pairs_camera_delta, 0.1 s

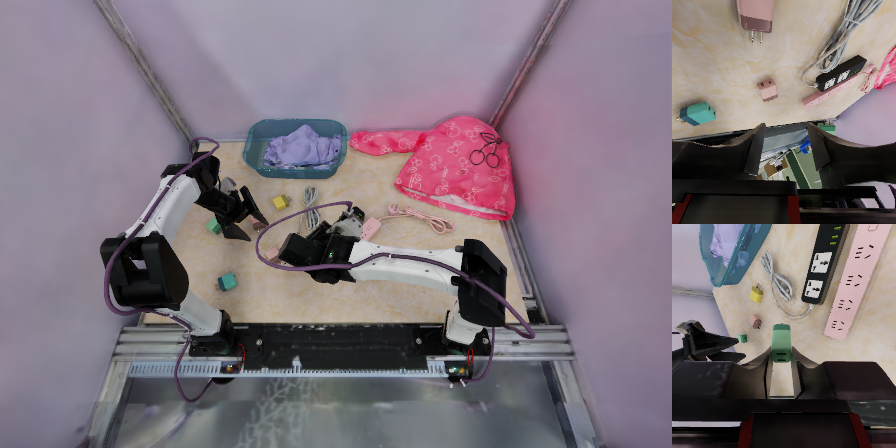R -66 52 775, -8 -35 94, 69 66 30, 27. L -229 13 821, 45 36 82, 76 -63 -15, 65. Camera 856, -3 -49 -87

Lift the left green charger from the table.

R: position x=+8 y=-9 z=+4 rotation rx=-9.9 ry=+1.2 rz=-0.7 grip=-15 | L: position x=-46 y=-12 z=+16 rotation rx=+0.2 ry=-11.4 rz=-1.4 grip=+1
